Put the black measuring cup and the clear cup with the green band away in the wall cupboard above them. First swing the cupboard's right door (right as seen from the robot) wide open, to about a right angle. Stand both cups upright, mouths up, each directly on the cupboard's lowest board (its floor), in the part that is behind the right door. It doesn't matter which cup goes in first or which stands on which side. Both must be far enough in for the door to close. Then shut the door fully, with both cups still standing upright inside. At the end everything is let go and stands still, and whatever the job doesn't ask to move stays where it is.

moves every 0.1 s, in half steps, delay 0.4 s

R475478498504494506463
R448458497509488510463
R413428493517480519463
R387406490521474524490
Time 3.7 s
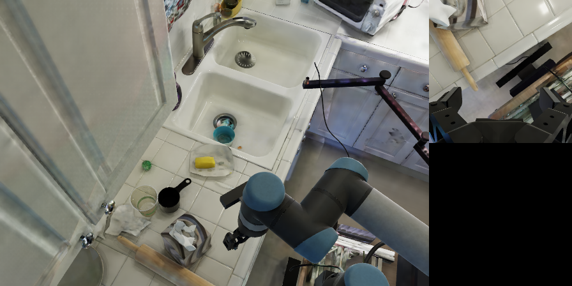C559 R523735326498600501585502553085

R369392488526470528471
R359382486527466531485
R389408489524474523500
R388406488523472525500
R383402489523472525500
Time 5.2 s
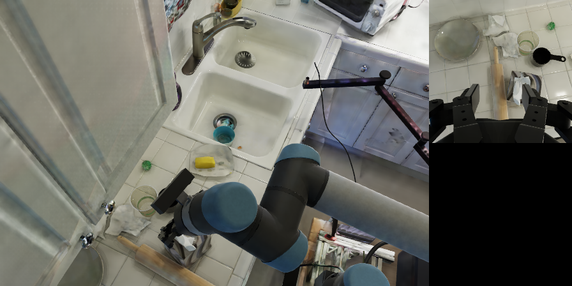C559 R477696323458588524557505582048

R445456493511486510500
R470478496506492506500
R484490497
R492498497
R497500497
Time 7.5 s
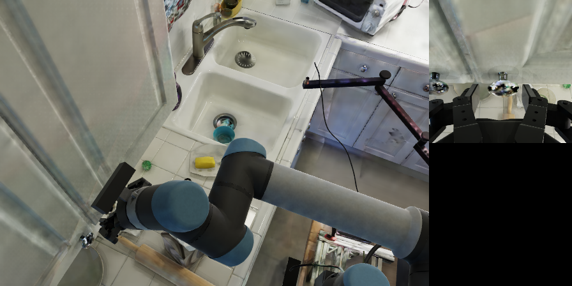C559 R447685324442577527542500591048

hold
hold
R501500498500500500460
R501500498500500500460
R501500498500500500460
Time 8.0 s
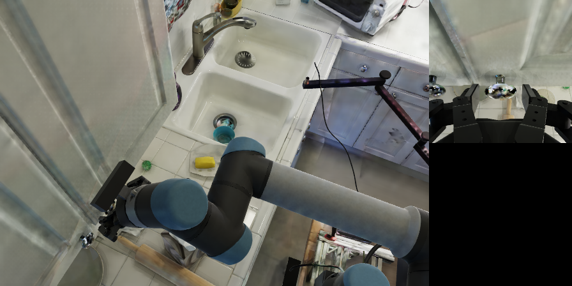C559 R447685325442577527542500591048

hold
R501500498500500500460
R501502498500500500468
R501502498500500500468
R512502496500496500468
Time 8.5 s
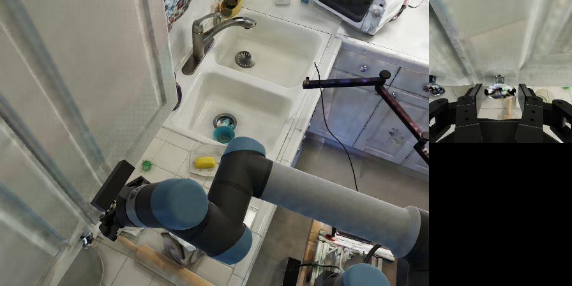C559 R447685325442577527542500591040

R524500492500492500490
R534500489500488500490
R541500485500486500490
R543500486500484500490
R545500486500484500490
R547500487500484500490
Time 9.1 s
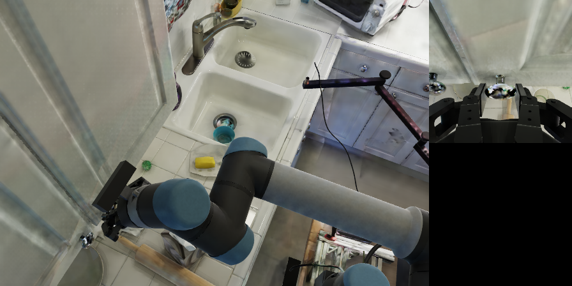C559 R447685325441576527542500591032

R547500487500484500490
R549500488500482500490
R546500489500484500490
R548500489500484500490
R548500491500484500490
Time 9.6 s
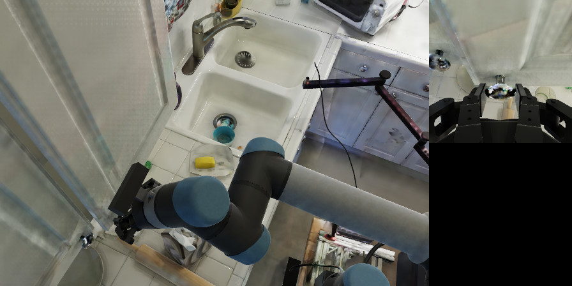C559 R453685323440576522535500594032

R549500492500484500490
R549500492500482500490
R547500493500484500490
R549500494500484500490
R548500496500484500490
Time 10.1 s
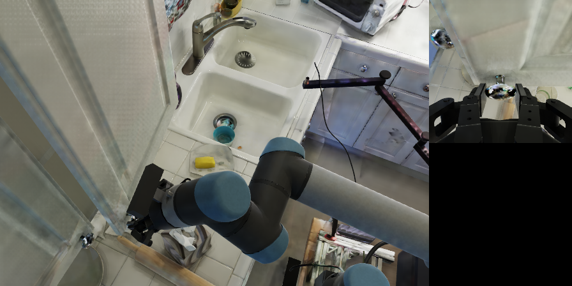C559 R461685321438576517526500597032

R550500496500482500490
R550500496500482500490
R547500498500484500490
R547500498500484500490
R549500500500484500490
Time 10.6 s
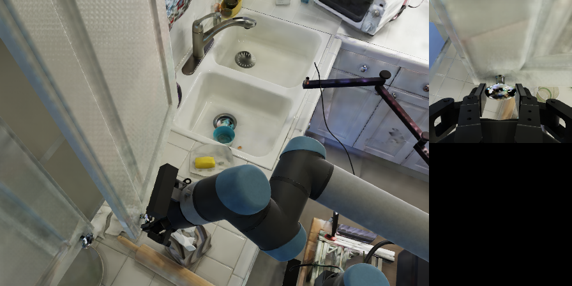C559 R467685320437576512518500598032

R549500500500484500490
R551500501500484500490
R548500502500484500490
R548500502500484500490
R547500504500484500490
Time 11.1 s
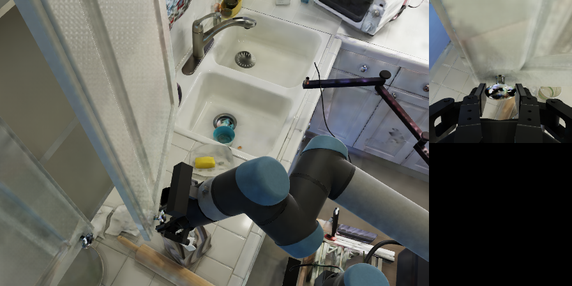C559 R475685320436577506510500600032

R549500505500484500490
R549500505500484500490
R547500506500484500490
R547500506500484500490
R548500508500484500490
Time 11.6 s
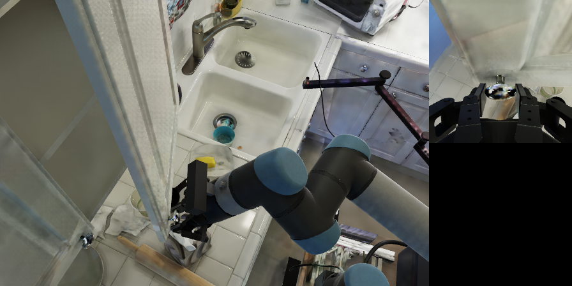C559 R482685320436577500500500600032

R548500508500484500490
R550500509499484502490
R545500510499484502490
R547500510499484502490
R547500512500484500490
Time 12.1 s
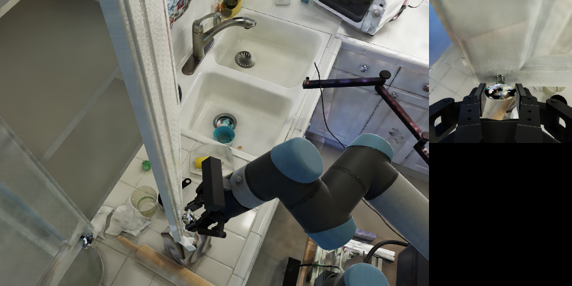C559 R490685320436577495492500600032

R547500512500484500490
R546500514500484500490
R544500513500484500490
R546500514500484500490
R545500516500484500490
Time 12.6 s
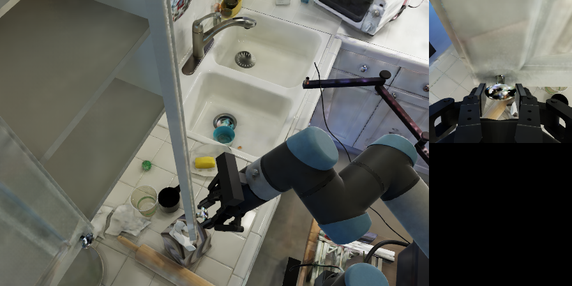C559 R497685322437577489483500599032

R547498517500484500490
R546498518500484500490
R545498518500484500490
R544498520500484500490
R544498520499484502490
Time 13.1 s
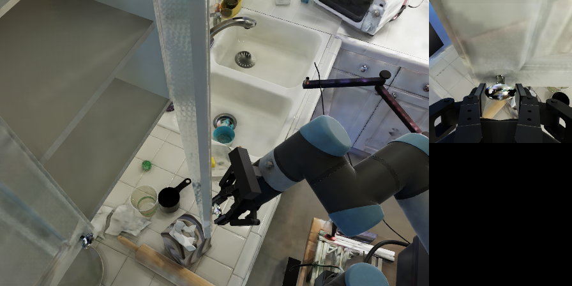C559 R504685324438577484475500597032

R544498520499484502490
R543498522499484502490
R541498521500484500490
R541498523500484500490
R541498523500484500490
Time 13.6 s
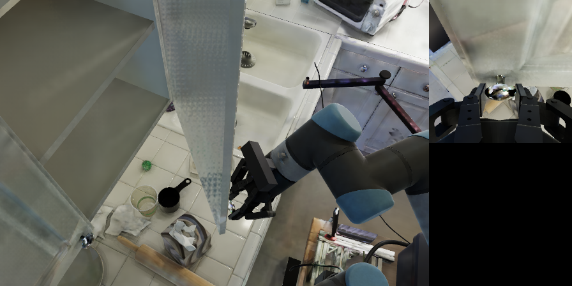C559 R510685326440577479467500594032

R542498525500484500490
R542498525500484500490
R540498525499484502490
R539498527499484502490
R539498527499484502490
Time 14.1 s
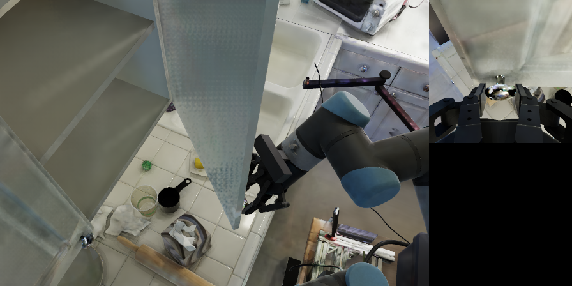C559 R517685329442577474459500591032

R539498528500484500490
R541498529500484500490
R539498528500484500490
R538498530500484500490
R538498530500484500490
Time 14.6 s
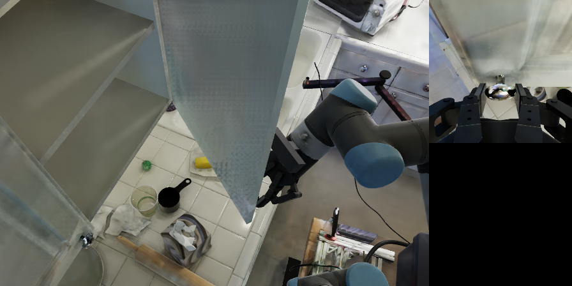C559 R523685333444577469451500587032

R537498532500484500490
R537498532499484502490
R536498532499484502490
R535498533499484502490
R535498533500484500490
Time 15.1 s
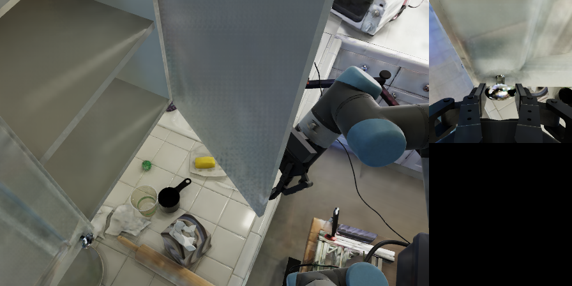C559 R529685337447577464444500583032

R534498535500484500490
R534498535500484500490
R532498535500484500490
R532498537499484502490
R532498537499484502490
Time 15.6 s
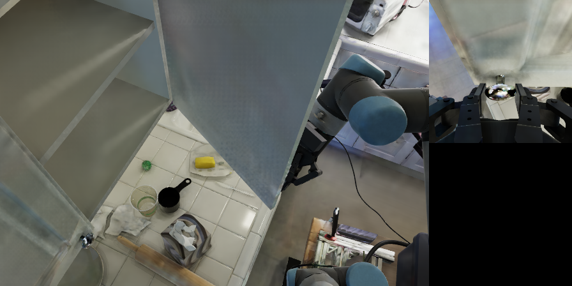C559 R534685342450577460437500578032

R531498538499484502490
R532498541499484502490
R531498538500484500490
R528498540500484500490
R528498540500484500490
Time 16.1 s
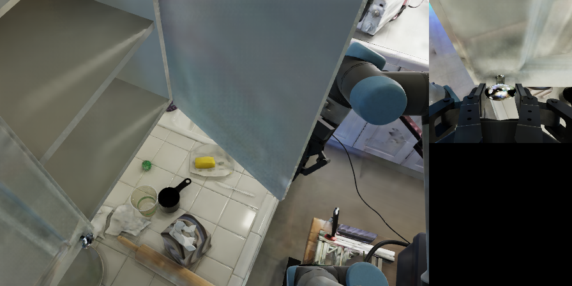C559 R539685347454577455430500572032

R528498542500484500490
R528498542499484502490
R526498541499486502490
R525498543499486502490
R525498543499484502490
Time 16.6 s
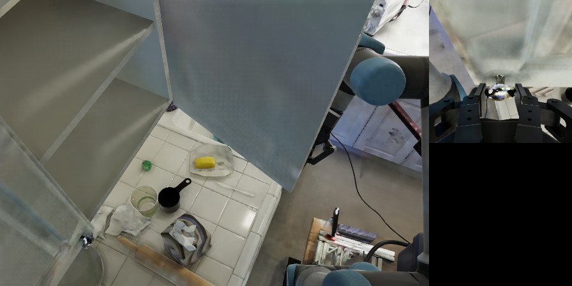C559 R543685352458577452425500566032

R525498545500484500490
R525498545500484500490
R523498544500484500490
R521498543502486501490
R520498545501486503490
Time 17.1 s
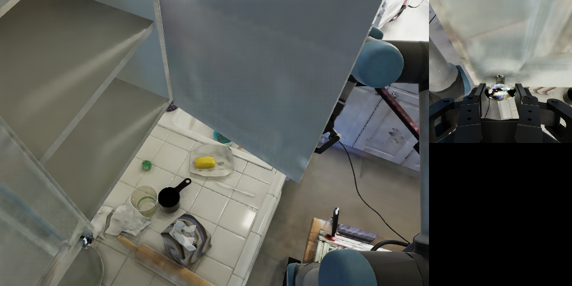C559 R548685358462576448420500560032

R520498545501484503490
R519498547499484502490
R518498545499484502490
R518498545499486502490
R516498544500486500490
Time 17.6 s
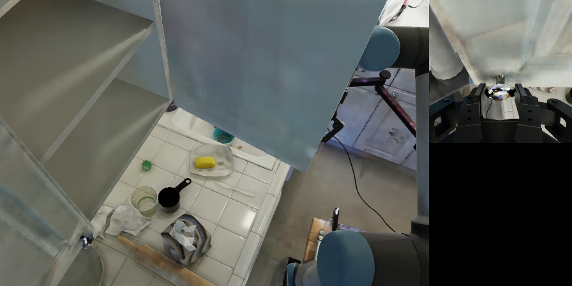C559 R551685364467577445415501552032

R513498541500486500490
R511498540500486500490
R511498536500488500490
R510498533499488502490
R507498528499490502490
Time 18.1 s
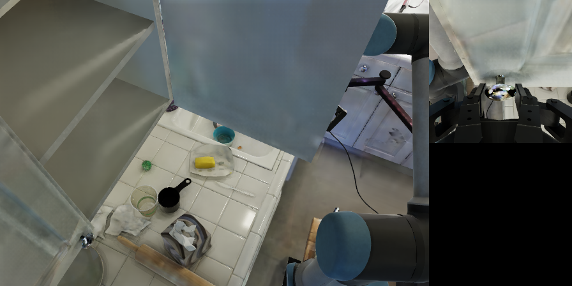C559 R555685371472576442410500545032

R506498525499492502490
R505498523499492502490
R503498522500492500490
R503498520500492500490
R502498518502494501490
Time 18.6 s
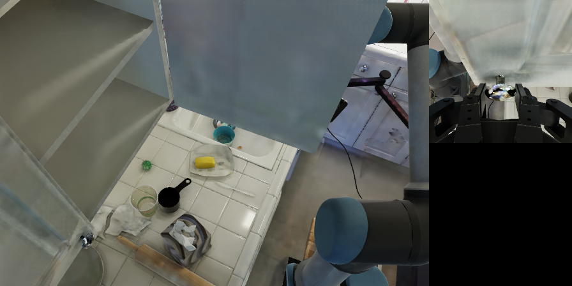C559 R557685376475576440408501539032

R500498517
R501498515501496503490
R501498515499496502490
R500498513
R500498513499496502490
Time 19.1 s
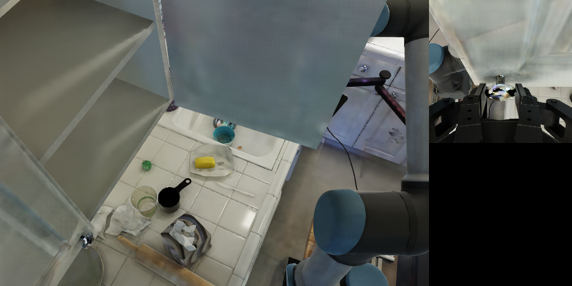C559 R558685379478576439406501535032

R499498510
R499498510500496500490
R499498508
R499498508
R499498508502496501490
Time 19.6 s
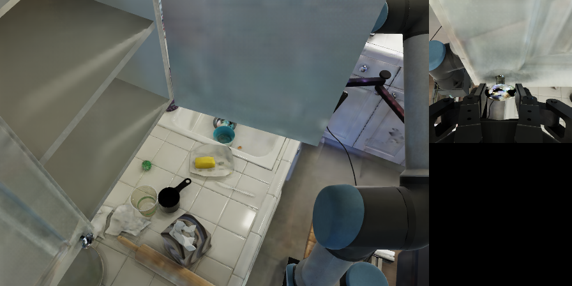C559 R558685381479576439406500533032

R499498508
R499498508
R499498508
R499498508499496502490
R499498508
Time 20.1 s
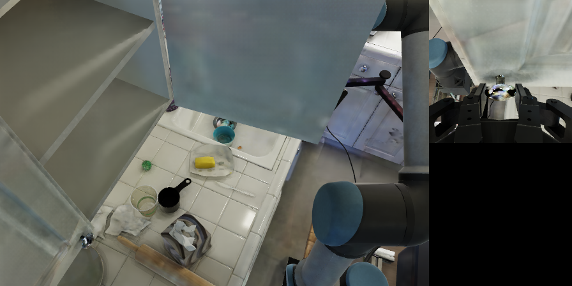C559 R559685383480576439405501532032

R499498508
R498498506
R497498503
hold
hold
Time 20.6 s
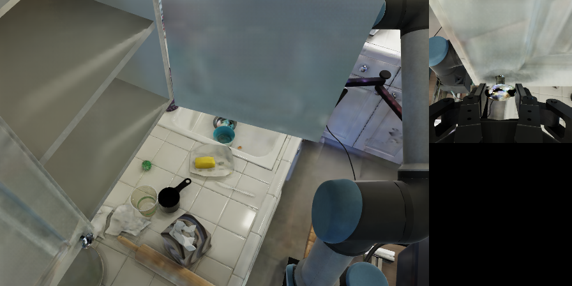C559 R559685384481577439405500530032

hold
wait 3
R498498499500500500516
R498498499500500500516
R498498499500500500516
R496498499500500500516
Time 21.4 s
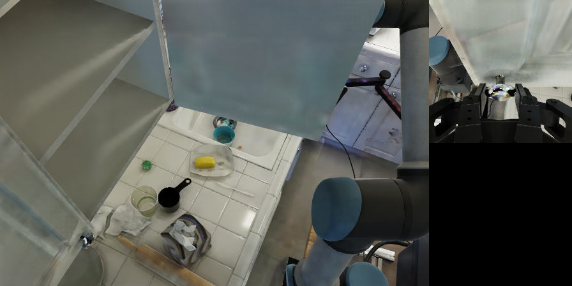C559 R559685384481576438404500529032

R496498499500500500516
hold
hold
hold
hold
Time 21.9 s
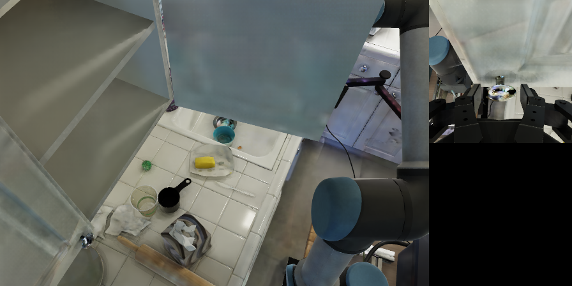C559 R559685384481576438404500529046

R502506505500502500500
R503518516503506499500
R506536532504514495500
R510562550507524492500
R514586569510536489500
R519612585511546487500
R523634597512556485500
R529654604514564484500
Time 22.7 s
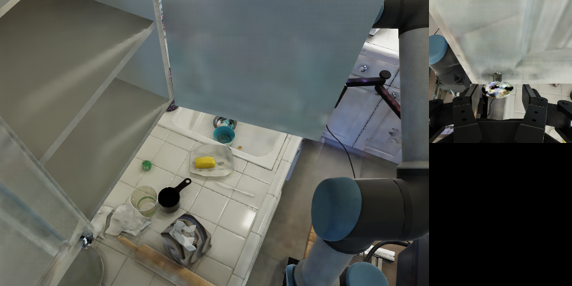C559 R559687386481577439405501531048

R535670606514570484500
R539682605514576484500
R542690597514580484500
R545694588514582486500
R547694576513584488500
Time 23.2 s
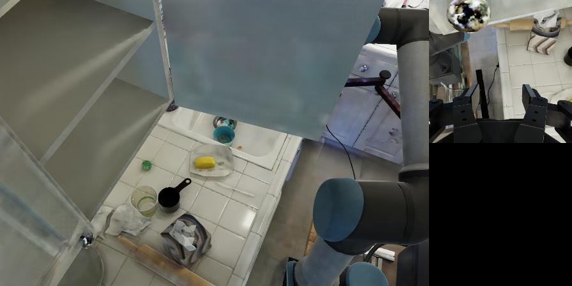C559 R561704399473582449416505553048

R548690563512584491500
R547682548511582493500
R545670535510578495500
R541656523508574496500
R537640511507568498500
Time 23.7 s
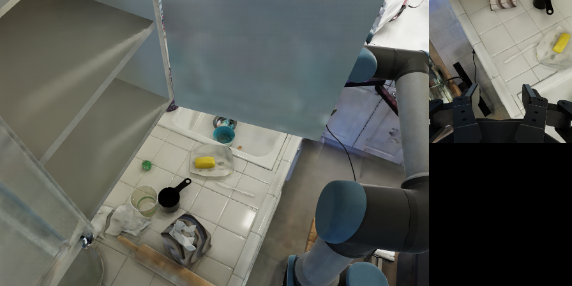C559 R567732414463588469445506583048

R531622502506560500500
R525602496506552502500
R519580494504542501500
R515556493503530503500
R510536495502520501500
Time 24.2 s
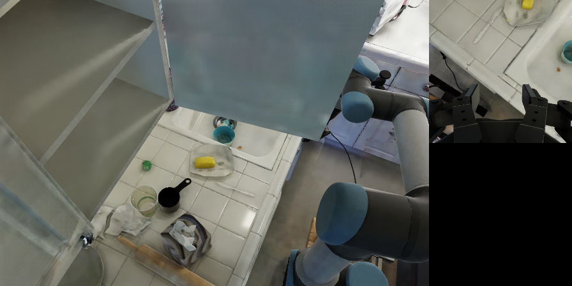C559 R573757419457590490482502598048

R508520496502510501500
R505510498
R505506498
R503504497
R503502497
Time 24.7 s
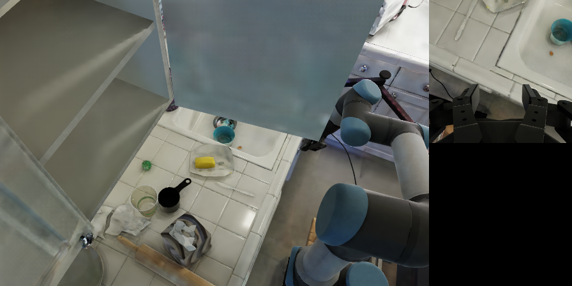C559 R575768419455589500502500600048

hold
hold
hold
R493500502
R476506502498502499500
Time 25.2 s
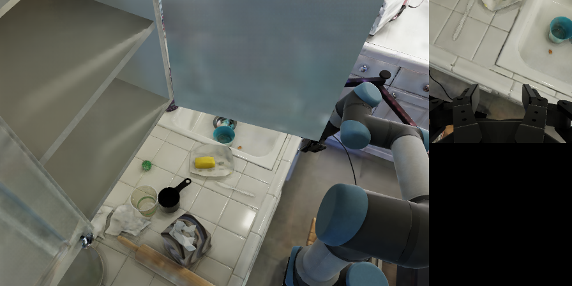C559 R576769418455589501503500600048

R448512503499502497500
R412520503498504495500
R375528499498504493500
R342534491498506493500
R310538480498508493500
R286542465500508494500
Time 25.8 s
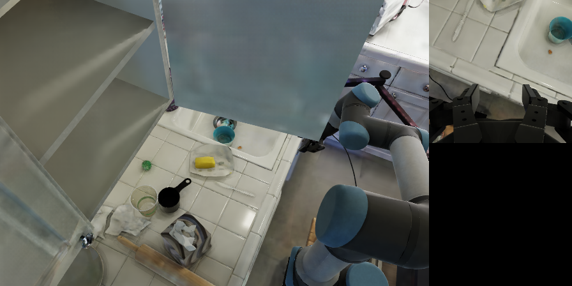C559 R575770418455589502504500600048

R267542445501510496500
R255542426503510499500
R309532435503508499500
R308530420501508503500
R309526403501508504500
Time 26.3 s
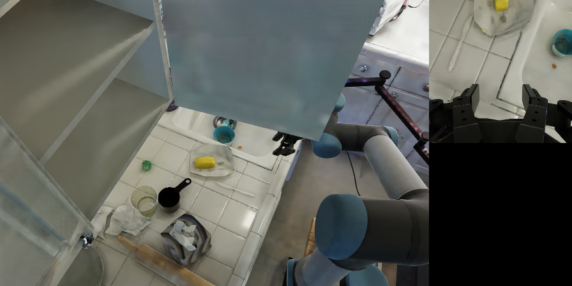C559 R550774417459591503508500600048

R303526386500510506500
R302524371499510508500
R316522367499508510500
R340518371499508510500
R370514386499506510500
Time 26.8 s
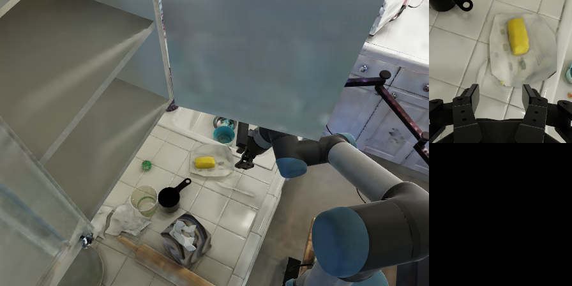C559 R522779408459591506512499599048

R406510412499504508500
R440508441
R464506464
R481506481
R489506490
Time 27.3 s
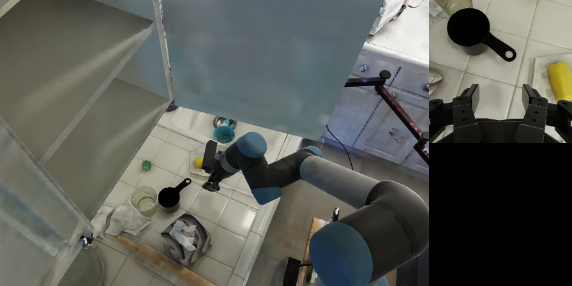C559 R493781388455589509517499598048

R494504494
R496504494
R497504497
R499502497
hold
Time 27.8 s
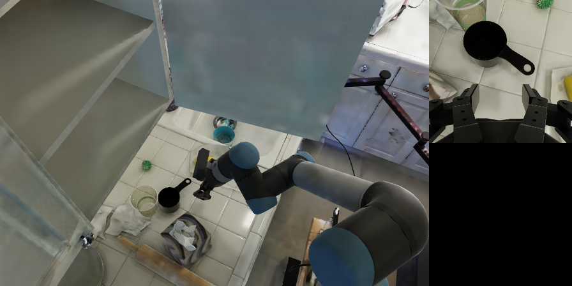C559 R488782383453588509518500598048

hold
hold
hold
R494502500499498496500
R475508498499490485500
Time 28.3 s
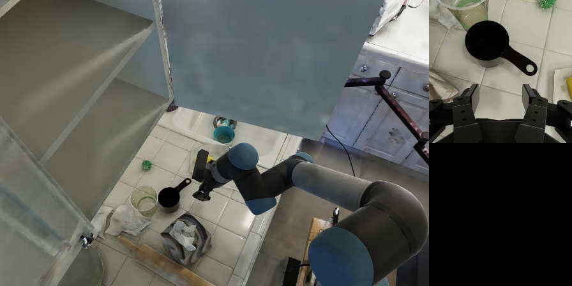C559 R487782382453588509518500598048

R452516492500480470500
R424520482501466456500
R403522468504456442500
R391518453506446434500
R391512442509444433500
R400504439509446438500
R423498447509456450500
R448496462506470466500
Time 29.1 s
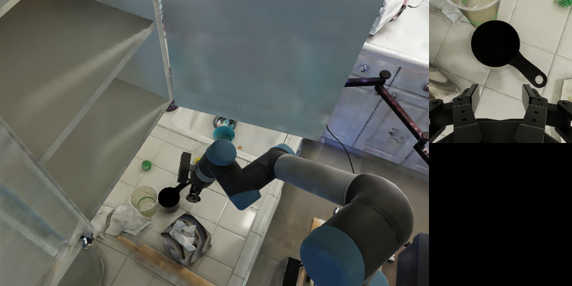C559 R481785381465594504509499600048

R469496479503482480500
R483496488501490490500
R491498495501494496500
R496498499
hold
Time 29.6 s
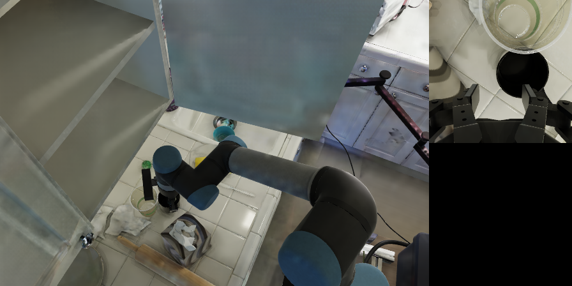C559 R466786373496600503481496598048

hold
hold
hold
R496544505
R495624507
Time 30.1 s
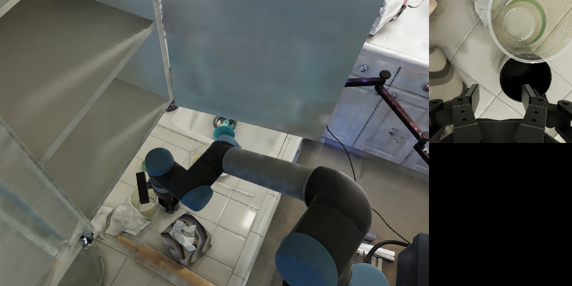C559 R465786372499600504477496597048

R499666508
R502648505
R506606502
R506562500
R506532500
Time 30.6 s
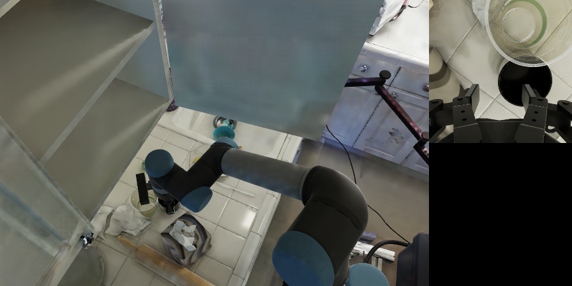C559 R464791372499600504477496597048

R506518500
R506510500
R504506501
R504502501
hold
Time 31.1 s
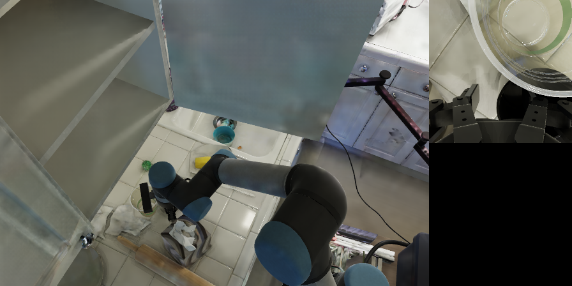C559 R464805373499600504476496597048

hold
hold
R498498499500500500460
R498498499500500500460
R498498499500500500460
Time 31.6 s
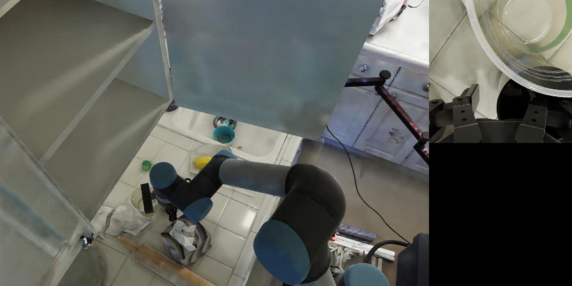C559 R464807373499600504477496597048

hold
R498498499500500500460
R498498499500500500474
R498498499500500500489
R498498499500500500492
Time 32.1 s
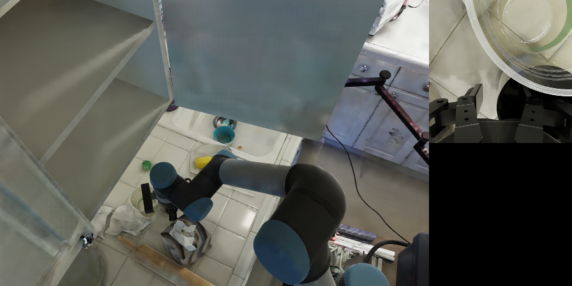C559 R465807373499600504477496597033

R498500499500500500495
R498500499500500500495
R505486517502500505495
R513470534505502510495
R523434561509498518495
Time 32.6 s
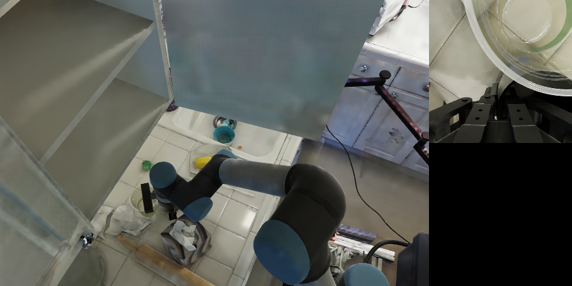C559 R465807373499600504477496597005

R535402582514496526495
R529368569517484531495
R523344550518474532495
R502338501519462526495
R486340457519452519495
R470352415518446510495
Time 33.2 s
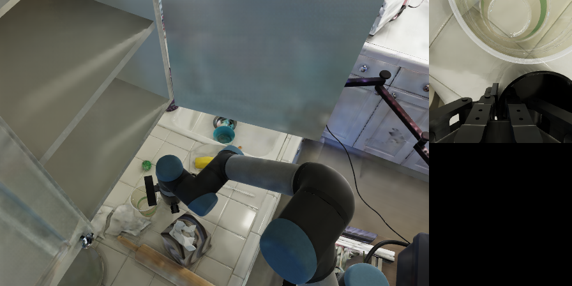C559 R466800379493600507477492597005

R461366387516442503495
R468404404513456500495
R471404396511456498495
R473398391511456498495
R483382386510452495495
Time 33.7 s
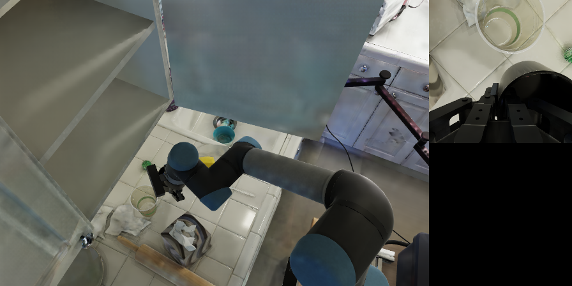C559 R465777378478597513460479589005

R491366380510450495495
R498392408508462496495
R513382415508464496495
R526374420508466496495
R543358426508466496495
